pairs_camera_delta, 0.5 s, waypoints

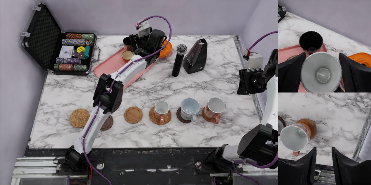R 438 -9 866, -11 2 99, 98 -16 11, 30. L -3 -276 1076, -41 -66 63, 90 -42 14, 66. Camera 947, 0 -49 -87

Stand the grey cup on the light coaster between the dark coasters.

R: position x=+0 y=+0 z=+0 rotation rx=-0.1 ry=+0.1 rz=+0.0 grip=+1 | L: position x=-1 y=+6 z=+8 rotation rx=-1.1 ry=-1.0 rz=+0.6 grip=-41
